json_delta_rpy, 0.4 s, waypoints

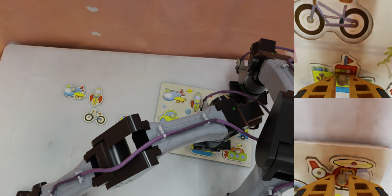R 339 -284 24, -1 0 -100, -1 -100 0, 11. L 205 -178 22, -2 2 -100, 1 -100 -2, 11. Camera 24 -26 813, 37 3 -93, 8 -100 0

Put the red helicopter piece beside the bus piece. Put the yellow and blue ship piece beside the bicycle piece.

{"right": {"position": {"x": -0.4, "y": 9.2, "z": 38.5}, "grip": 0.00}, "left": {"position": {"x": 1.5, "y": 8.6, "z": 37.1}, "rotation": {"roll": -0.6, "pitch": -0.6, "yaw": 0.0}, "grip": 0.00}}
